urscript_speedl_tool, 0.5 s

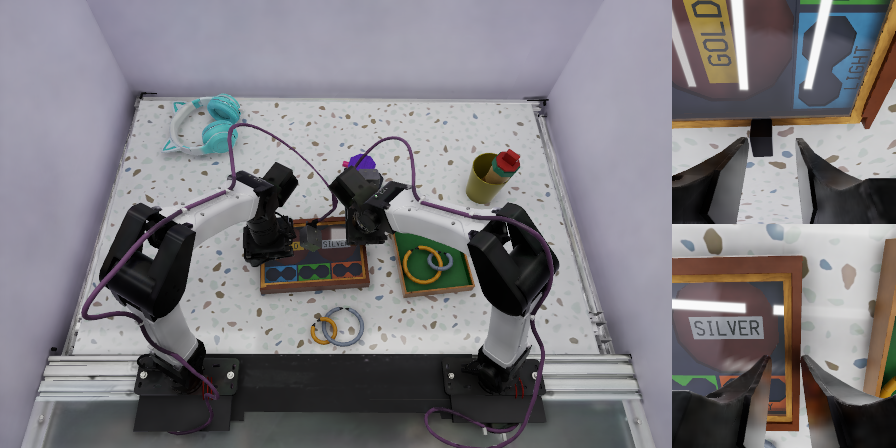R 70 915 460, -6 91 41, 100 3 7, 27. L -160 923 425, 6 100 -2, 7 -3 -100, 37. Camera 964, 1 88 48, 100 -1 0

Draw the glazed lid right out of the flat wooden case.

speedl(in_tool([-0.003, -0.001, 0.000, 0.00, 0.00, -0.01]), a=5) # right
rq_move(255) # right
speedl(in_tool([-0.001, 0.000, 0.002, -0.01, 0.00, -0.01]), a=5) # left
rq_move(255) # left
